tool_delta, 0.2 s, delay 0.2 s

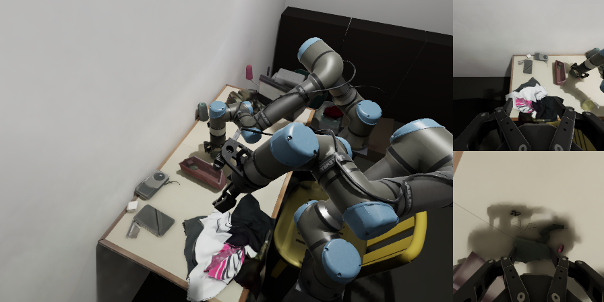R -42 1034 854, 0 100 0, 99 0 14, 75. L -11 609 371, -46 86 21, 42 0 91, 87. Camera 1050, 0 76 65, 100 0 0

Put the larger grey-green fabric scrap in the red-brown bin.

R499499497500500500490
